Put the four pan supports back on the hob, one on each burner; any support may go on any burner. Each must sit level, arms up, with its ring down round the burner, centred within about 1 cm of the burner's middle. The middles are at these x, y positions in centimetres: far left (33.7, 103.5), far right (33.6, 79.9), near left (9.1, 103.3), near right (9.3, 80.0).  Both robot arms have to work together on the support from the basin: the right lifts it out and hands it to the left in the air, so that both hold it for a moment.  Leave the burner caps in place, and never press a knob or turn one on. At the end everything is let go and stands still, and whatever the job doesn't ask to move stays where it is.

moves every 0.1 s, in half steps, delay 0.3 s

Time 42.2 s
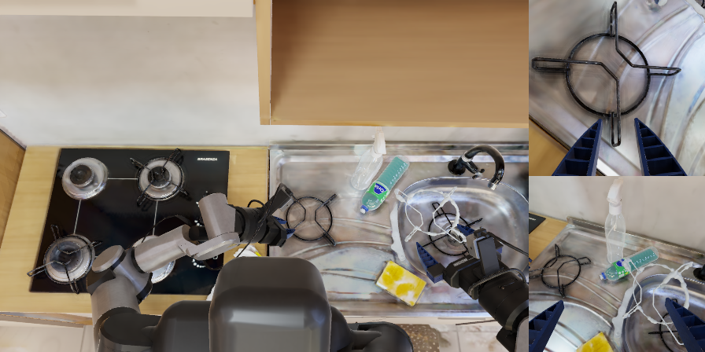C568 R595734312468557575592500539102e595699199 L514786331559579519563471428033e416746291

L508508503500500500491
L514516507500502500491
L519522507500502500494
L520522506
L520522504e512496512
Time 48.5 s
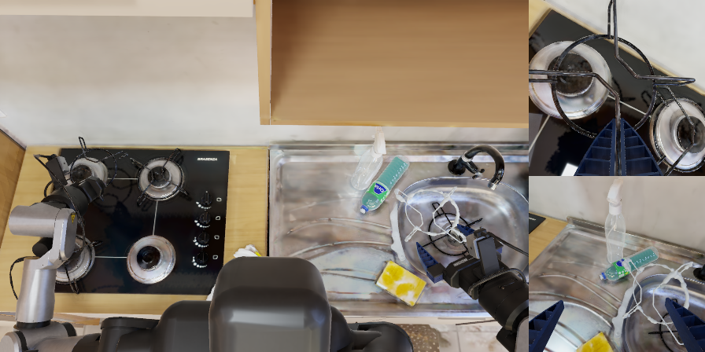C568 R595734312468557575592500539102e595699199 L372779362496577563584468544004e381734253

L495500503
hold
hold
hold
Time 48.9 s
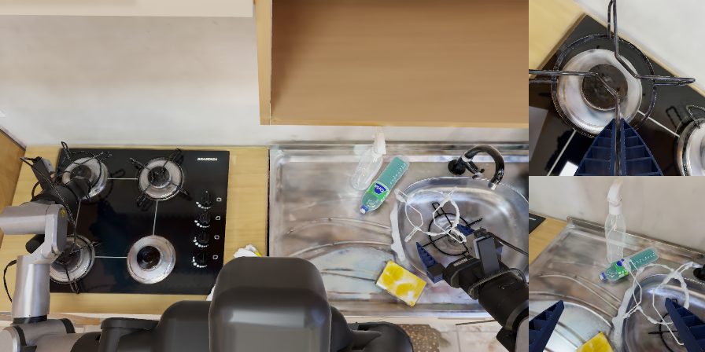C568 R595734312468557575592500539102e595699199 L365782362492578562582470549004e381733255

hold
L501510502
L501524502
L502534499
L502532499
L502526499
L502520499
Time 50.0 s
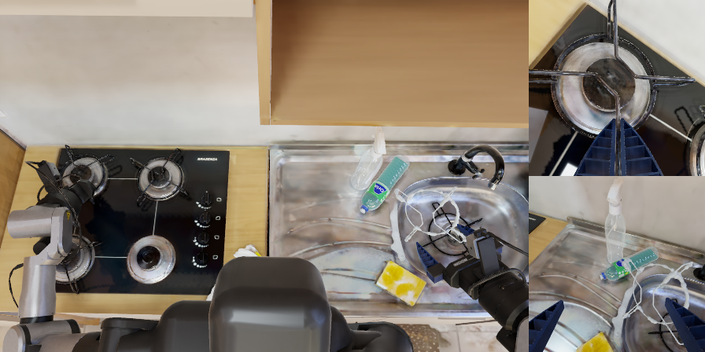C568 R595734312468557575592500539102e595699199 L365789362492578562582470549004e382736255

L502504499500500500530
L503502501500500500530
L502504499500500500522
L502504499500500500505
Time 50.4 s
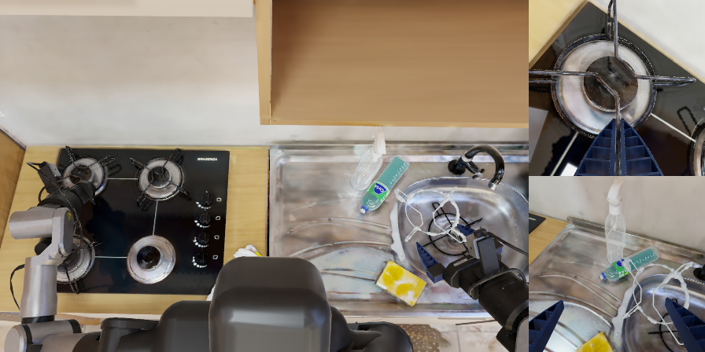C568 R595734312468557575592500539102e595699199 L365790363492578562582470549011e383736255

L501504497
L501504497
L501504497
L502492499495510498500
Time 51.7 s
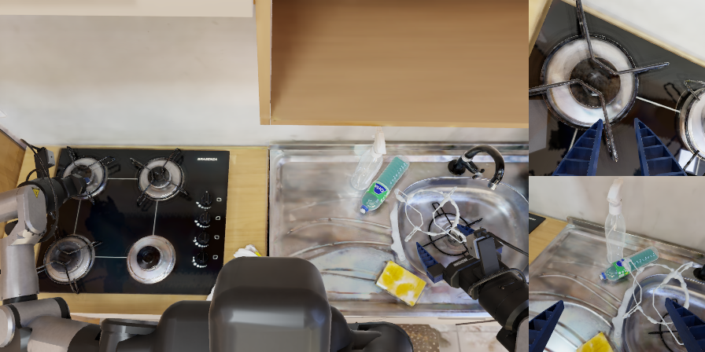C568 R595734312468557575592500539102e595699199 L366782363512585551591470530033e378726265

hold
R505502502e501502502
R522512510502502499500e506510508
R546526518502506499500e515522517
R565542525502508499500e520532528
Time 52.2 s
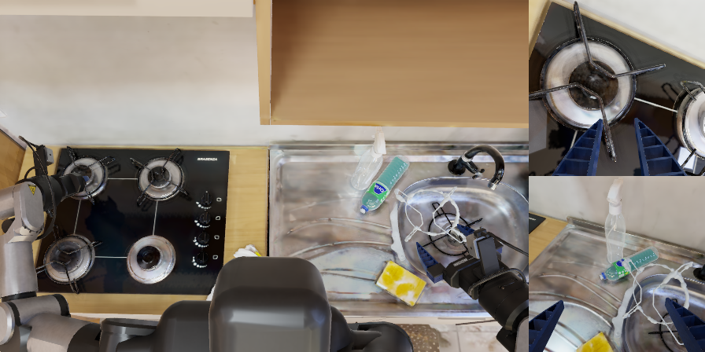C568 R595734312468557575592500539102e596700199 L366782363512585551590469530033e378725266

R576558531501508497500e526538537
R584578534499508498500e528542546
R586598533494508496500e530544555
R586616529489506494500e530544561
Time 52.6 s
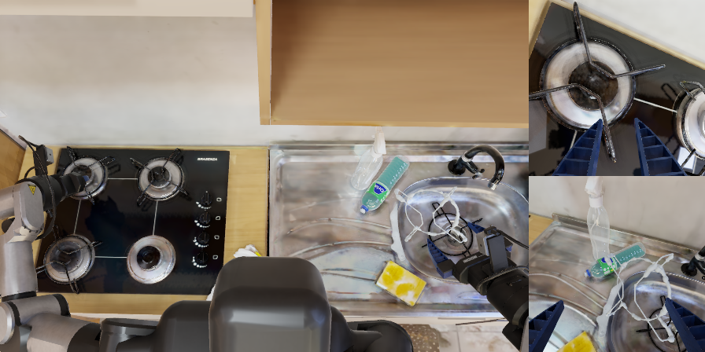C568 R608742317473558577594498535102e599705204 L366782363513585551590469530033e378725266

R580626525485504492500e529542568
R575636518480502490500e527538571
R567636511478498486500e523532573
R560628501475496485500e519526570
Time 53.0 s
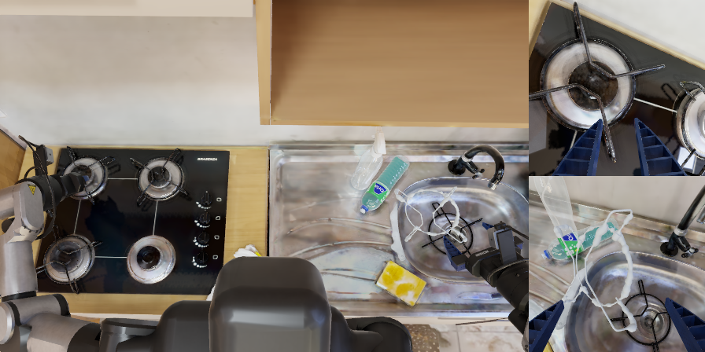C568 R626765322479564574595495531102e605713215 L366782363513585551590469530033e378725266

R556616492475496483500e516520568
R553600486475494483500e513514562
R547582483477494484500e511510557
R541562483480494485500e508506545
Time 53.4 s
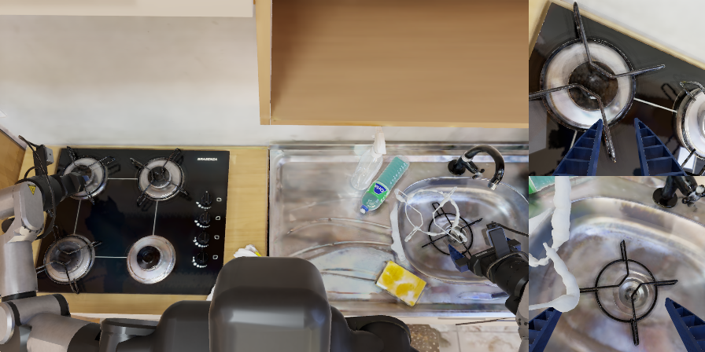C568 R639792322486578561593489534102e609719228 L366782363513585551590469530033e378725266

R533542485486494489500e505502535
R521522493492496493500e503500521
R510508498e502500508
hold
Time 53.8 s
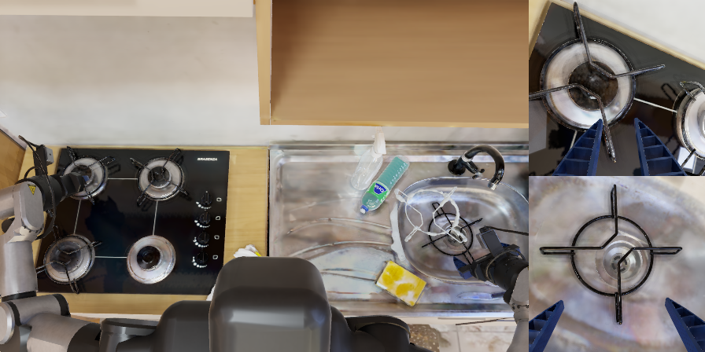C568 R647805318492587549590485541102e610721237 L366782363513585551590469530033e378725266

hold
hold
hold
hold
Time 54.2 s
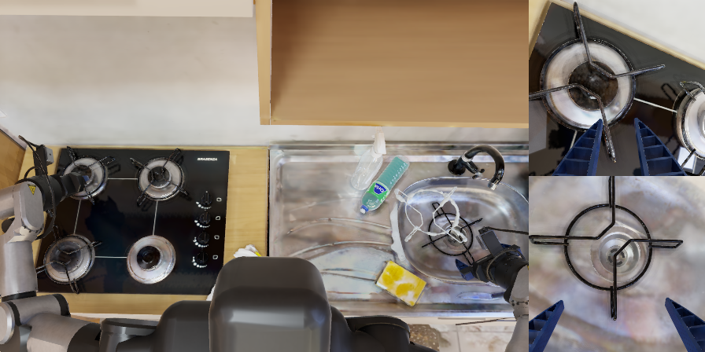C568 R649806317494588547590484541102e611721240 L366782363513585551590469530033e378725266

hold
R498510505498502501460
R497522512498502501460
R497526517499500503460
R494528516499498503460
R494526516501500502466
R494526516500500500482
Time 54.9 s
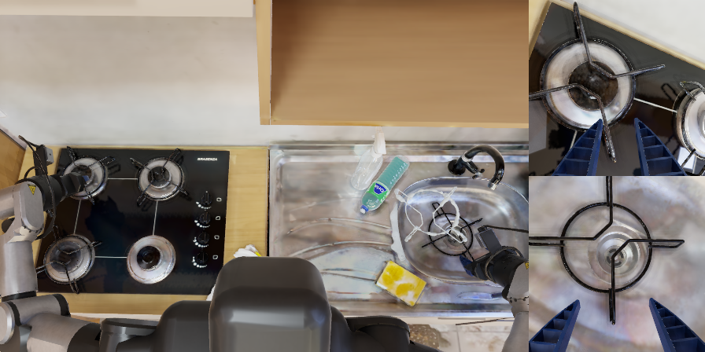C568 R649809319494588546590485541058e610722242 L366782363513585551590469530033e378725266

R495526513498500501495
R494520511
R495516509
R495510504500500500475
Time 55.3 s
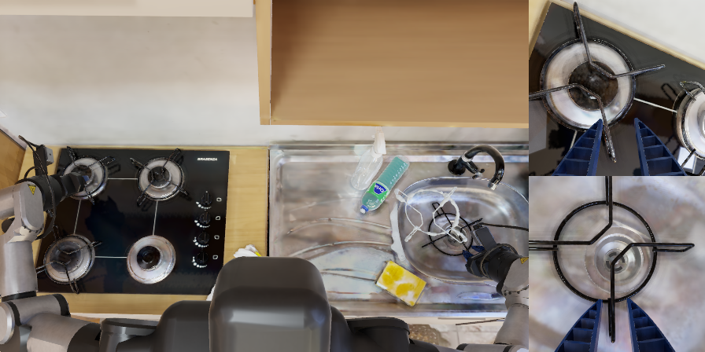C568 R648814322493589546590486541024e609725247 L366782363513585551590469530033e378725266

R496504502500500500475
R496502500501500502488
hold
hold
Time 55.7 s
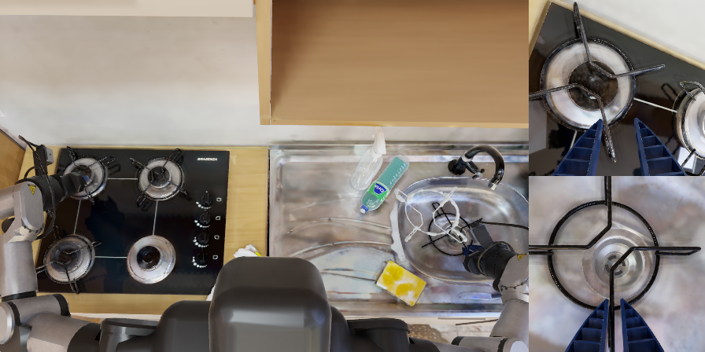C568 R648816323493589546590486541005e609726250 L366782363513585551590469530033e378725266

hold
R497490499
R497478499
R503466501
R504462505
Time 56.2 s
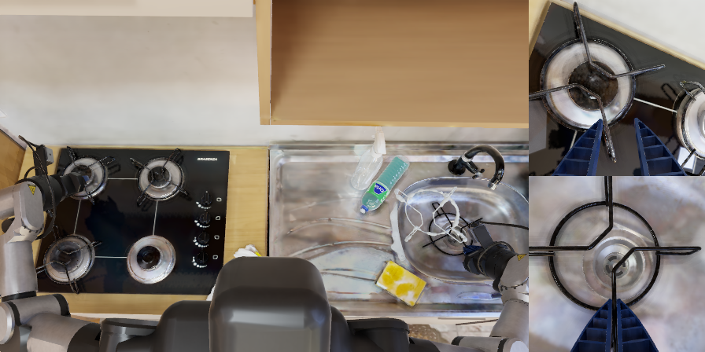C568 R647816323493589546590487541005e609725249 L366782363513585551590469530033e378725266

R503464503
R503466503
R504464505
R504476505
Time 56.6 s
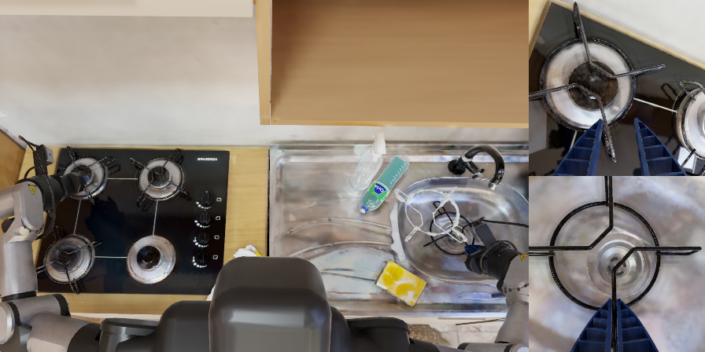C568 R647810323492589545590487541005e610723246 L366782363513585551590469530033e378725266

R503488503
R501496502
R502494504
R503494505
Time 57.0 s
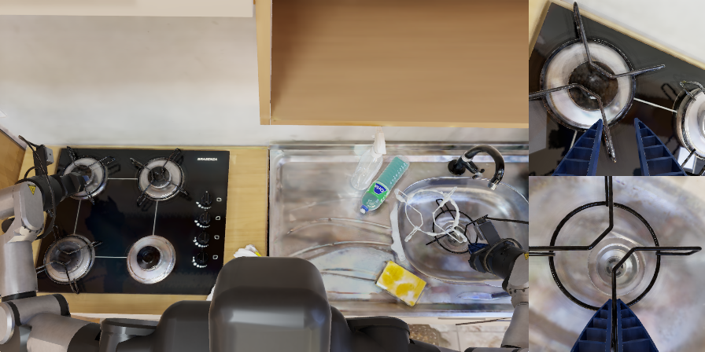C568 R647806322492589545590487541005e611721245 L366782363513585551590469530033e378725266

R503494505
R502496504
R502496504
hold
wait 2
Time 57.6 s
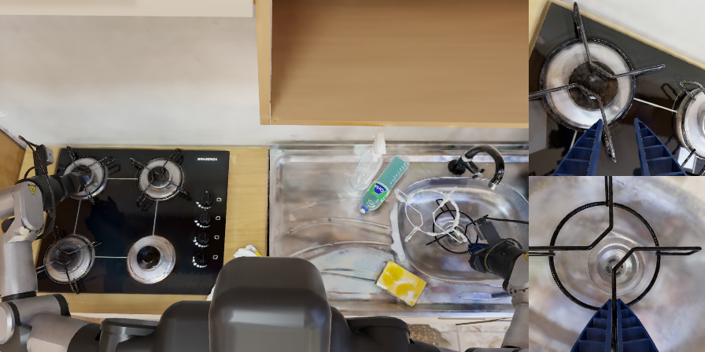C568 R648806323493589546590487541005e611720245 L366782363513585551590469530033e378725266

hold
R493474503502490499496e505488496
R470408512505464497496e517456485
R430338515506432495496e527416478
R382300506506404493496e530388484
R343312480499390494496e522384496
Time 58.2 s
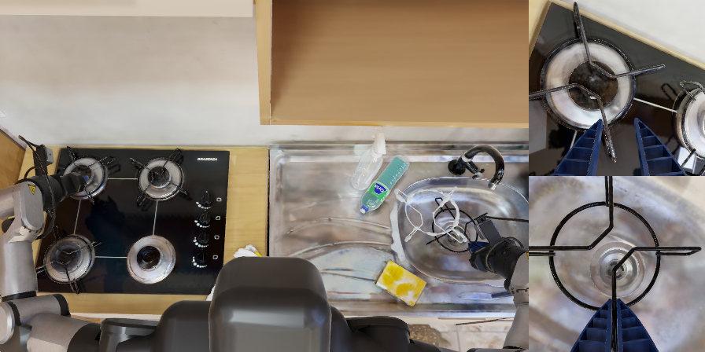C568 R644798324487588546585486550005e613715244 L366782363513585551590469530033e378725266

R347360456493398494496e511402506
R394420457492430497496e504436509
R458472475495472498496e502474504
R493498490497494499496
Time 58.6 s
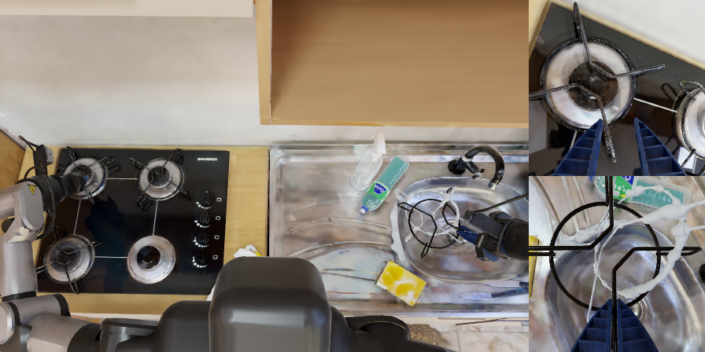C568 R615761322461588528530483594005e617698242 L366782363513585551590469530033e378725266

R502504495
R500504496
R500504496
R501504497
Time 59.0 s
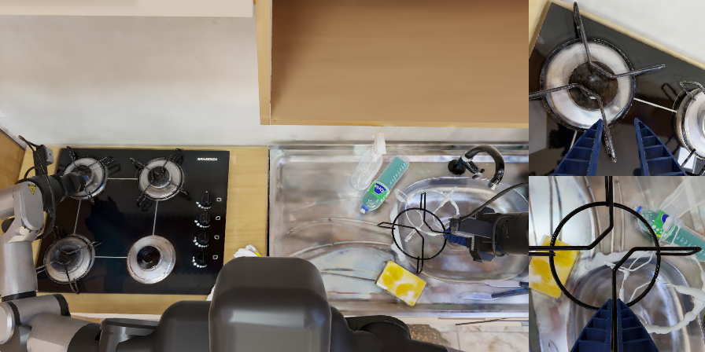C568 R610757319459588522518485597005e617692243 L366782363513585551590469530033e378725266

R501504497
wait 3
R496502502e500502500
R482506508501498502496e501508506
R462514518499496503496e500514513
R442522527499494503496e500520524
R423524533500490504496e501522530
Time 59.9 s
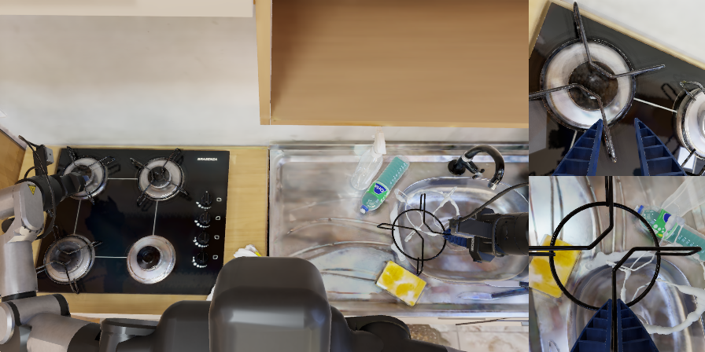C568 R609758319458588521518485597005e617693244 L366782363513585551590469530033e378725266

R407524537501486506496e499524540
R395522540500484504496e498524547
R383518539500482504496e496524553
R375512536502480504496e493520556
